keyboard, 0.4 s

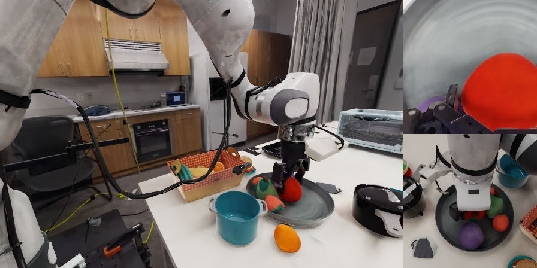R 265 322 460, 0 100 0, -87 0 -49, 88. Camera 374, -1 27 96, 100 5 0

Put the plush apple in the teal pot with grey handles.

-
